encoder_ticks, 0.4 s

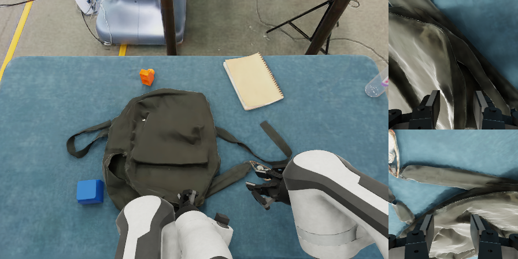R joints 29 -21 -24 -169 76 159 23, 369 -174 141, 35 50 -79, -73 67 11, 36. L joints 37 -26 -88 -166 24 171 -14, 315 31 80, 46 23 -86, -86 34 -37, 33. Camera 210 -9 852, 39 0 -92, 0 -100 0
2374,1814,1771,129,2914,3856,2310,36,2467,1749,1047,163,2322,3991,1894,33

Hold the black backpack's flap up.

2374,1814,1771,129,2914,3856,2310,36,2465,1745,1043,163,2323,3986,1887,0
